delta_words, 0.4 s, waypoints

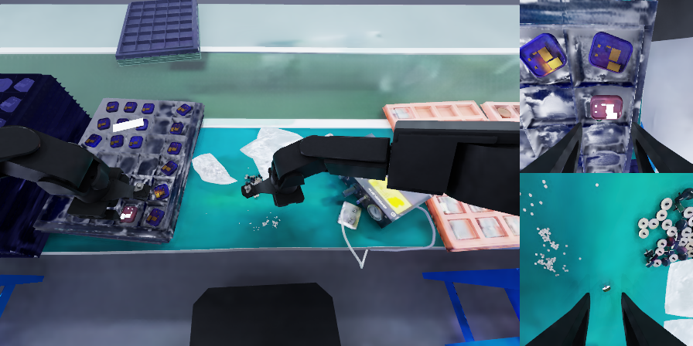R 65 578 255, 1 100 0, -21 0 98, 31. L -312 489 193, 0 100 -1, -6 -1 -100, 49. Base. Camera 603, 0 87 50, 100 -1 0

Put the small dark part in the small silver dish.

R left 4 down 10 away 1 tipaway 0 open 1 L tipaway 0 open 1 B500500500
